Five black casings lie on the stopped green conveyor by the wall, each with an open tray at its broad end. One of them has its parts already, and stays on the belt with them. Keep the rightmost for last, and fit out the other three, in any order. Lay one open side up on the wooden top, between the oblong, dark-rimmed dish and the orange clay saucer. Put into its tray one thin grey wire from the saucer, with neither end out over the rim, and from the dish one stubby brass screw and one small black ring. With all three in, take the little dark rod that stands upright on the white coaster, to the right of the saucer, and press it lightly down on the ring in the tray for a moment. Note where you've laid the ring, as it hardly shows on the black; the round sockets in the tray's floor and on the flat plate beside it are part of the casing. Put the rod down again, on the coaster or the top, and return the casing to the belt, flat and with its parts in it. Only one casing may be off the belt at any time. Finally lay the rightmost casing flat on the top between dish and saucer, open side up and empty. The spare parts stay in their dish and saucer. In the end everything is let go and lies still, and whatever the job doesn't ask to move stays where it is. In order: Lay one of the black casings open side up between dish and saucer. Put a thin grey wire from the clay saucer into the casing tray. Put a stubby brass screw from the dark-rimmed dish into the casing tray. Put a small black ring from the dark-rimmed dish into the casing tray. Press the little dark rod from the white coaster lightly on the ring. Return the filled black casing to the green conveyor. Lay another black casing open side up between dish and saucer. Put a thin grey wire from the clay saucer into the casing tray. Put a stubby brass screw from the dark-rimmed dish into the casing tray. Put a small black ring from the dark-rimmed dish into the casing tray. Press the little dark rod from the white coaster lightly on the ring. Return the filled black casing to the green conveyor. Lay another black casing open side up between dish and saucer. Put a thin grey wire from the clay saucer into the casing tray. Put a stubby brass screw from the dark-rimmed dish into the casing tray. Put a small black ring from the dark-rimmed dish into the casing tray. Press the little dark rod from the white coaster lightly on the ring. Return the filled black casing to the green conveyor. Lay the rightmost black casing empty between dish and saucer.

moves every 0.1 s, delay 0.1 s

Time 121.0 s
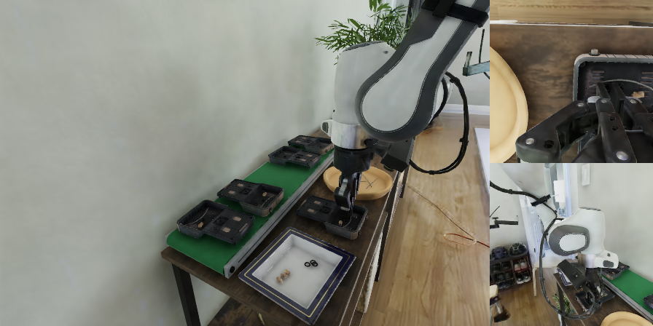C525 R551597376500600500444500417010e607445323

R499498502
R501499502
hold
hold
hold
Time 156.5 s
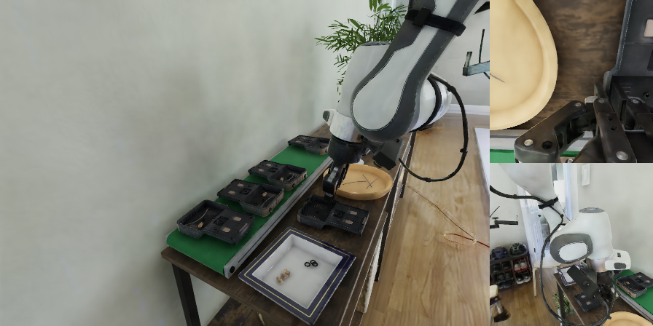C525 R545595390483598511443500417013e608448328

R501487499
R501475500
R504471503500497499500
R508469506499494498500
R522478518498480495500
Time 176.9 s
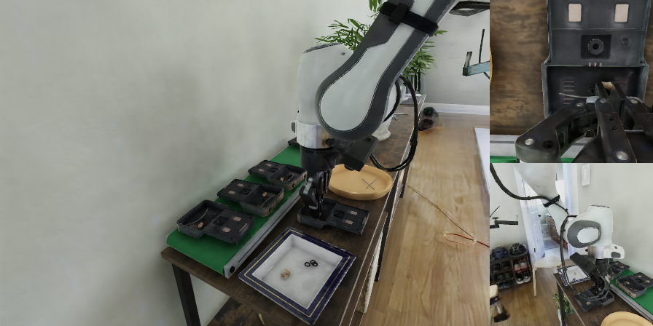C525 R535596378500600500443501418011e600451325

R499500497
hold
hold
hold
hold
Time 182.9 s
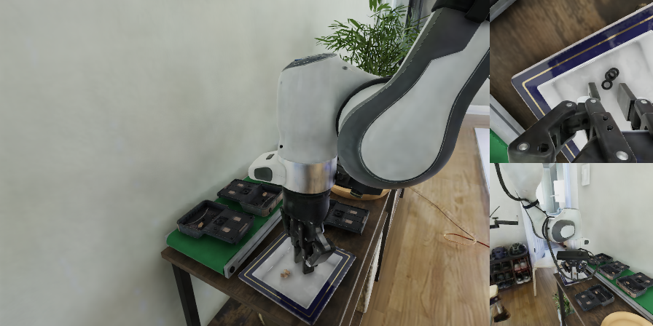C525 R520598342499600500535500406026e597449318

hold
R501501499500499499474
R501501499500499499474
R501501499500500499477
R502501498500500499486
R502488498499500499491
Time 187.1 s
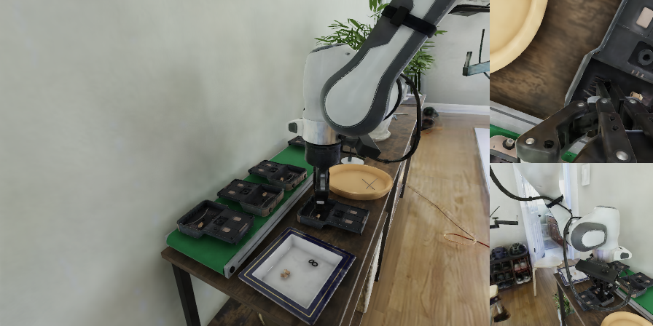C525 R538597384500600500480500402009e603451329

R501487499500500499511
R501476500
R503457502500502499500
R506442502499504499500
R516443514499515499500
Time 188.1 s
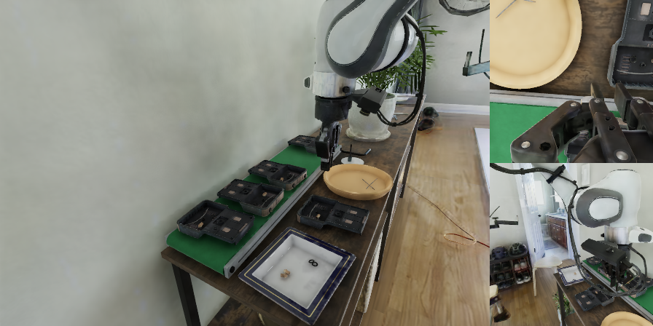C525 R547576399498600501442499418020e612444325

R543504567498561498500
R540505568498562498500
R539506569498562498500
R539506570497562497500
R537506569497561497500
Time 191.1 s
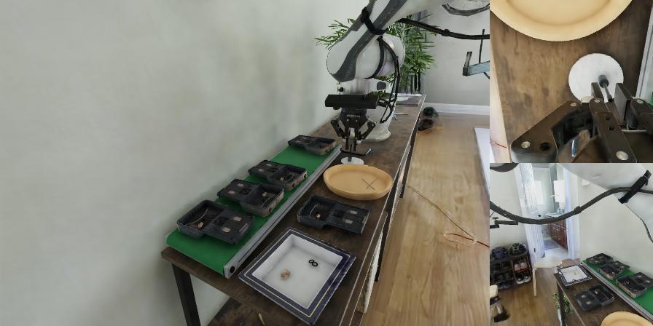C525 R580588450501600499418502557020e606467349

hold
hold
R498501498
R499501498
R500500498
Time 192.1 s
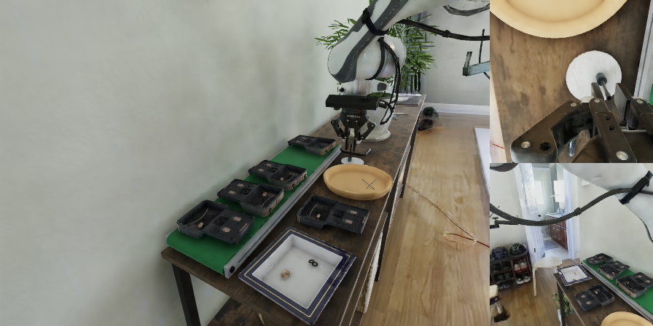C525 R580588451500600500418500557020e607467349

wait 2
R500498499500500500480
R500498499500500500480
R500498499500500500482
R500498499500500500492
R500487499
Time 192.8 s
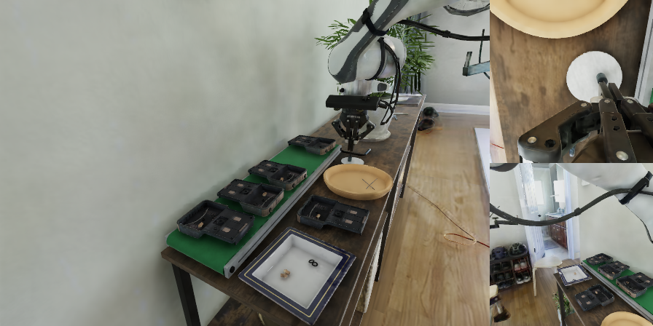C525 R580588451500600500418500557005e607467349

R500475499
R498468495
R498465490
R491474472
R484485456498500497496
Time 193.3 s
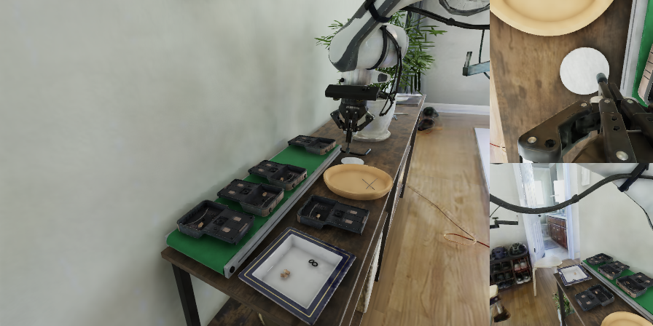C525 R577580451497600502418497557005e608463346

R475494435498500496496
R468498423499501496496
R464498417500501496496
R465497416501502497496
R466495417501502497496
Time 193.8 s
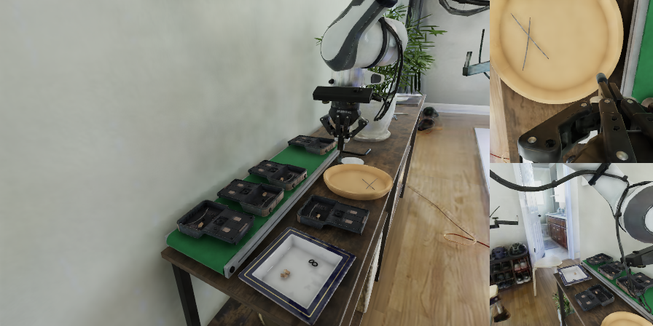C525 R563579428498600499416499555005e606454335

R468494418502502498496
R468494421502502498496
R468494422502503498496
R472495433501503498496
R477495445501503498496
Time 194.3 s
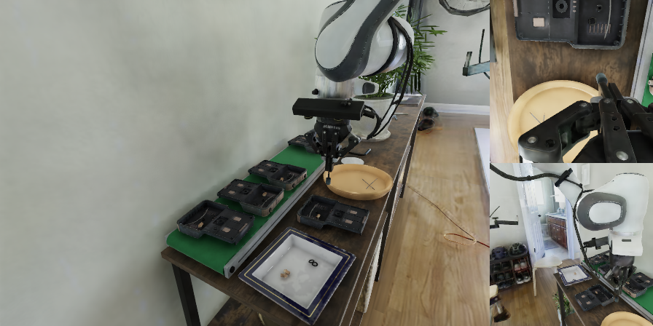C525 R546579396499600499416500555005e605445321

R487501467502503499496
R496507484502503499495
R502514497502502499495
R504518504502502498495
R502519506502502498496
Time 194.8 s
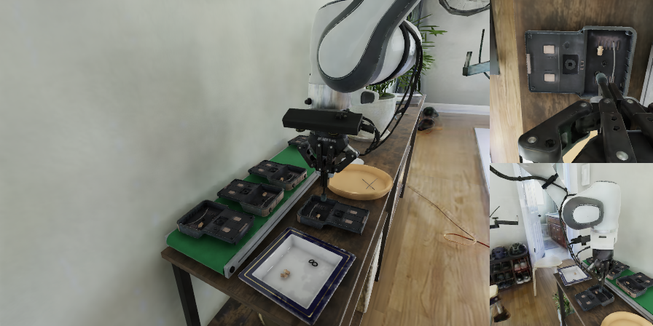C525 R540581382499600499416499555005e605443316

R500519507501502498496
R499515508
R498510508
R497506509
R496504509
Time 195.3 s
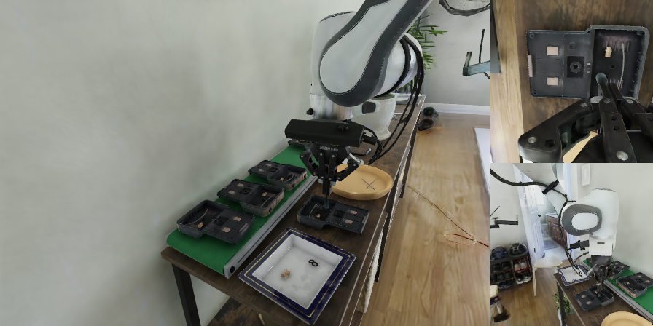C525 R541585382500600499416500555005e603445316

R496504509
R496504508
R496504508
R496504506
R496503504
R498502502
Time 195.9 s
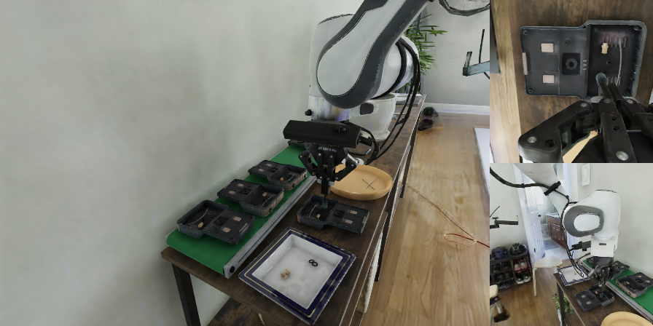C525 R541586384500600500417500556005e602446317

R499502500
hold
R501501499
R501501499
R501502499
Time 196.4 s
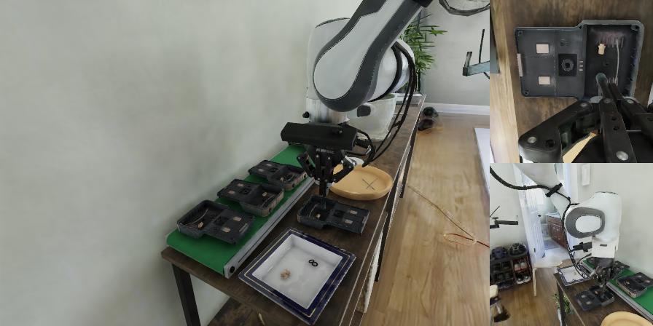C525 R540587384501600500418500557005e601447318

R501503499
R501505499
R501507499
R501507499
R501507499
R501507499
R501507499
R501507499
R501507499
R501507499
R501507499
R501507499
R501507499
R501507499
R501507499
R501507499
R501494499
R501482499
R502470501
R504458503
R516461516
R528468529
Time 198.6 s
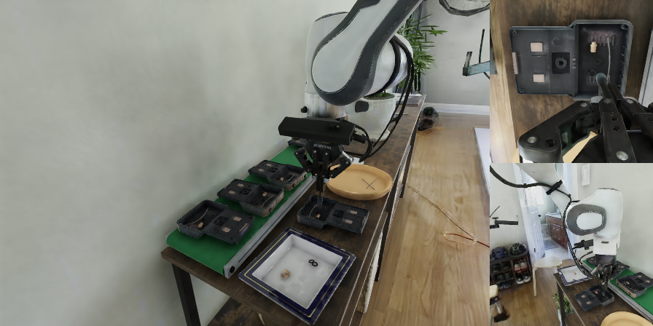C525 R539583386499600501418499557005e602446318

R542478550
R552485566
R556489576499498498496
R554492580498498498496
R550494580498498498496
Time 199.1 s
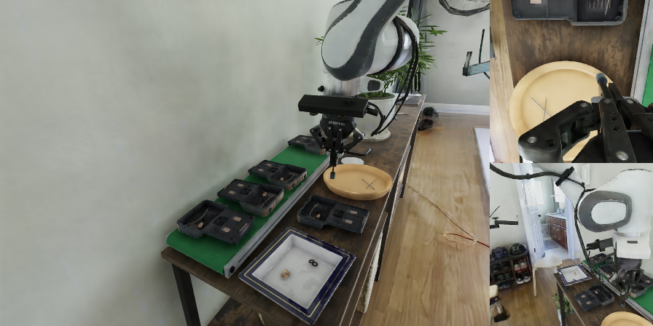C525 R554578408499600502419498558005e607446324

R546495579498498498496
R544495579498497499496
R543495579498497499495
R536495569498497499495
R530494559498497499495
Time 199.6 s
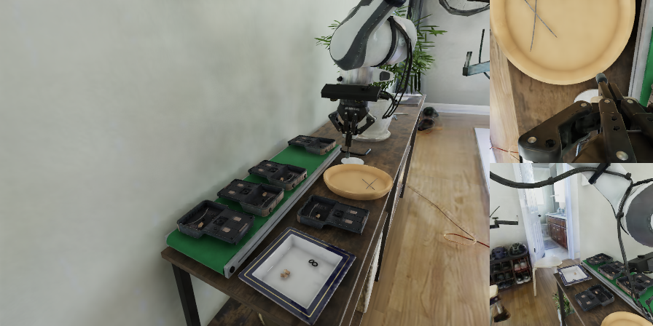C525 R572578435499600502419498558005e608454337

R516503538498497499495
R506510522498497499495
R499515509498497499495
R497516502498498499495
R497507501
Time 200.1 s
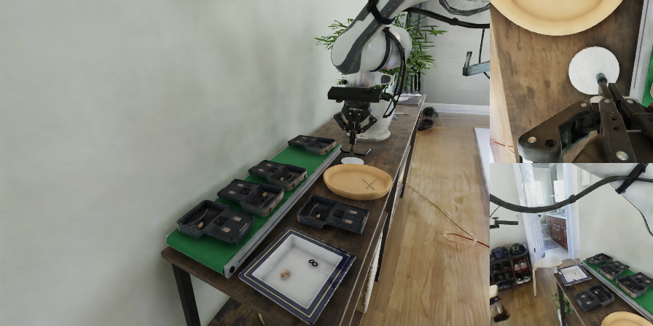C525 R580584450500600501419499558005e608464347

R498498502
R499491503
R499488503
R500488503
R501490501
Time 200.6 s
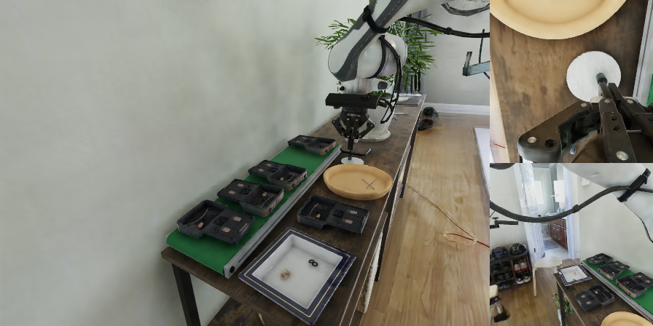C525 R579587451500600501418500558005e607466348

R502492498
R502494496
R502495495
R502497495
R502498496
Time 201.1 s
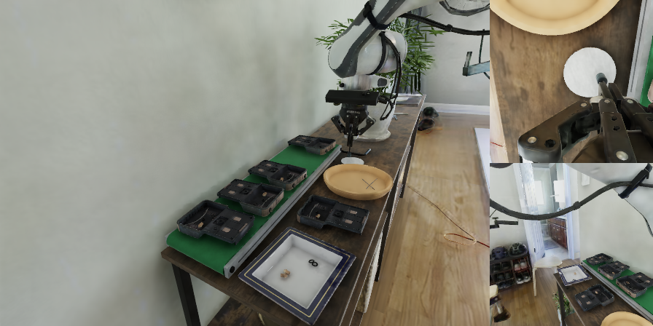C525 R579585452499600501418499557005e608466348

R503500497
R503501498
R502501498
R502501498
R501501498
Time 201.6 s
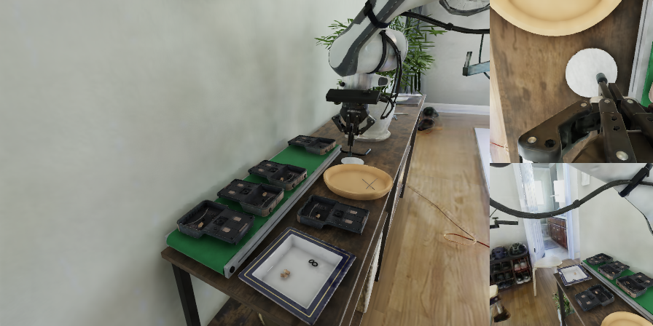C525 R579584451499600500418499557005e608465348

hold
hold
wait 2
R500503501
R500507501
R500509502
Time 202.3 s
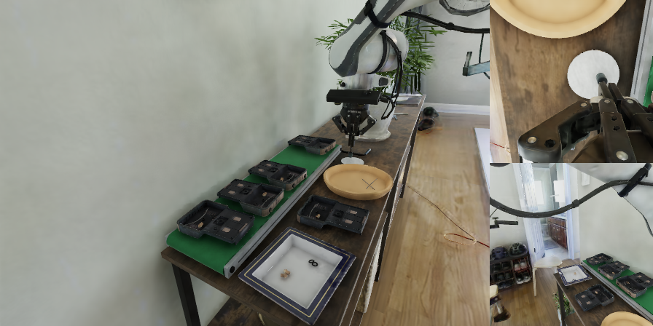C525 R580585450500600500418500557005e608465348

R500511503
R499510504
R498510505
R498509506
R497509507
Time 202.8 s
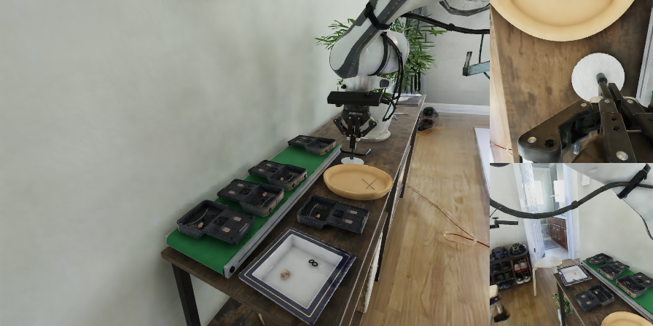C525 R580586449500600499418501557005e608465348

R497508507
R497508507
R497508507
R497508507
R497507506
R497506505
R497503504
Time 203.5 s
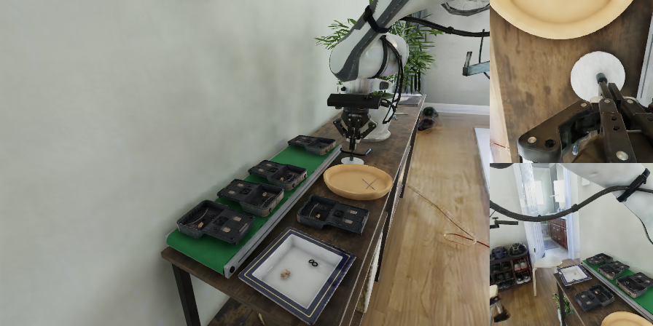C525 R581588450501600500418500557005e607466348

R497500503
R497498503
R497498503
R498499502
hold
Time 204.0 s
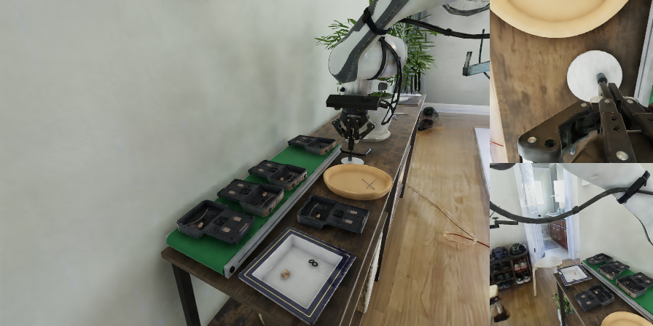C525 R580588451500600501418500557005e607467348

hold
hold
hold
hold
hold
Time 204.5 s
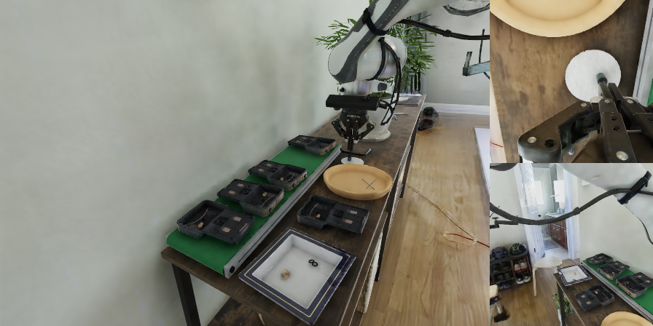C525 R580588451500600501418499557005e607467349

R500499498
R500499498
hold
R500499499499500500519
R501499499499500500519
R501488500500500500518
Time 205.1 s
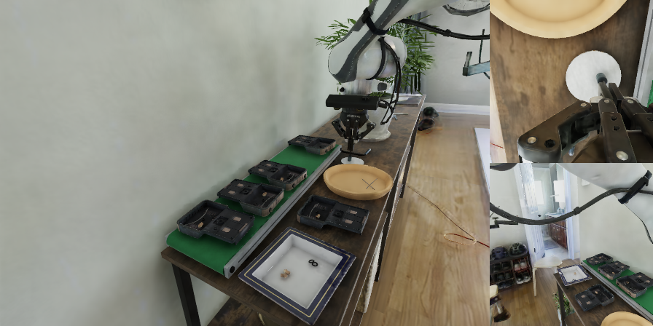C525 R580588451500600500418500557010e607467349

R501477500500500500509
R500470499
R502465497
R498473485501491498500
R494483474502483497500
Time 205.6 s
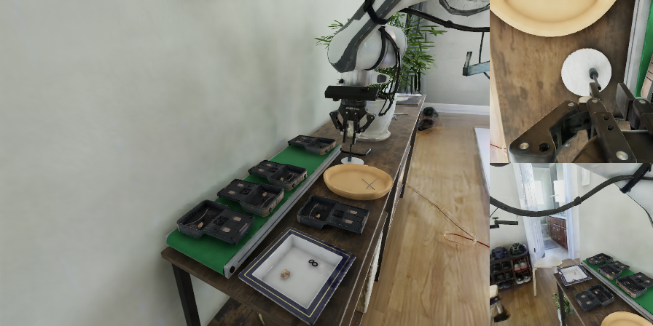C525 R578581452498600500417499556024e608464347

R483492451504468496500
R474497431506457496500
R466497417508448497500
R464496408509443499500
R466494405510440501500
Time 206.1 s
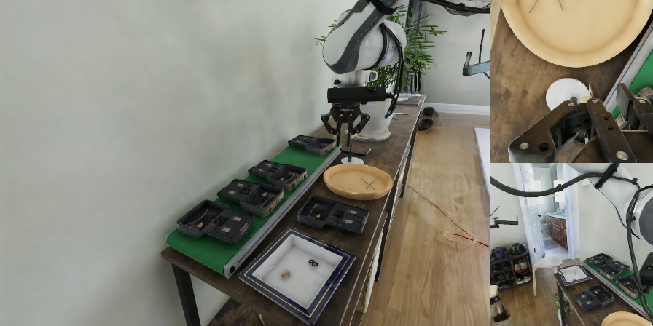C525 R566580436501600504401500514024e608456339

R469493405510439502500
R473492406510440503500
R474492408509440504500
R479492421508448504500
R484493433507455504500
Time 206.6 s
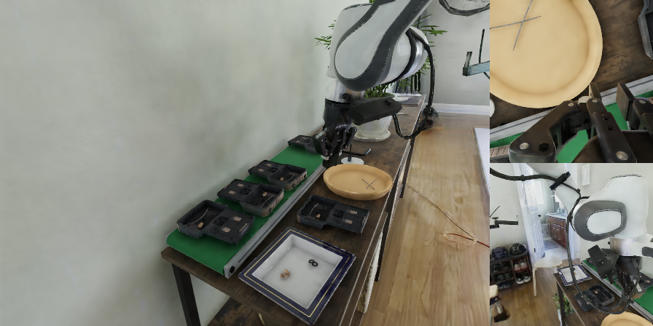C525 R548580404491599510419498441024e611445326

R495504456506469503500
R502516473505481503500
R508529487504490502500
R508537494503495502500
R506537497502497501500
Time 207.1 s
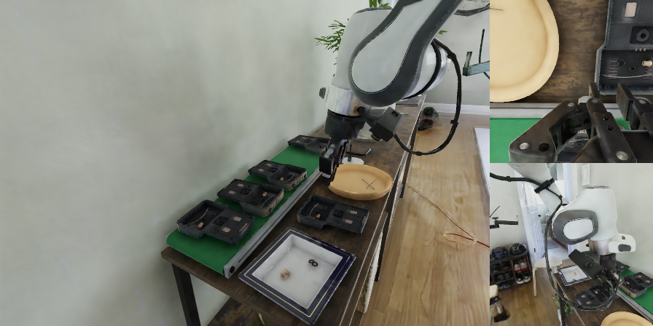C525 R544584390485598509443499418024e613443323

R504534498
R502526499
R499519501503499502500
R498511502503499502500
R498506502503499502500
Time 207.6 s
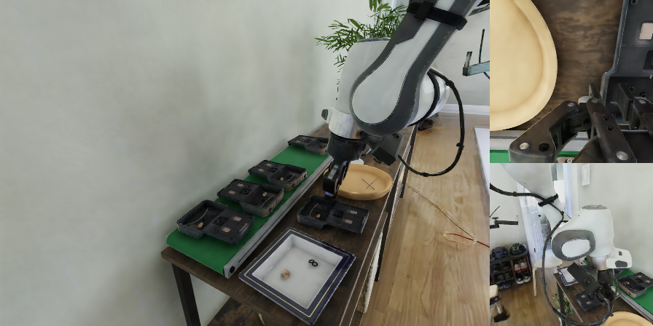C525 R546594389485599509444499417024e609447328

R498502502
R499501502
hold
hold
hold
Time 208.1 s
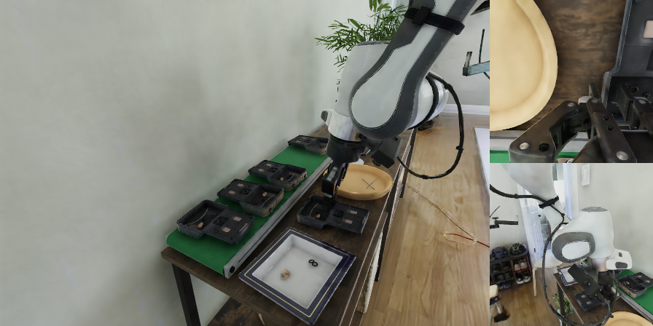C525 R545595390484598510444500417024e608448328

R501501498
R502501497
R502500497
R502499498
R501499498
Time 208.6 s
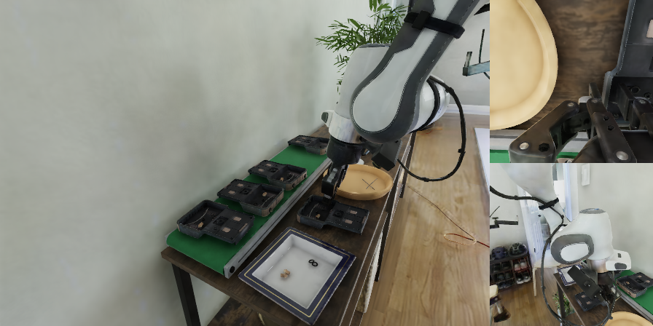C525 R545596390484598511444500417024e608448329

R501498499
R501498499
R500498499
R500498499500500500476
R500498499500500500476
R500497499500500500479
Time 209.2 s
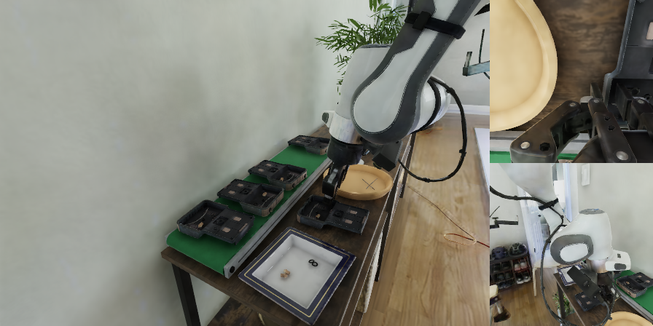C525 R545596390484598511444500417017e608448329

R500497499500500500489
R501485499
R501473499
R501455499
R502441497
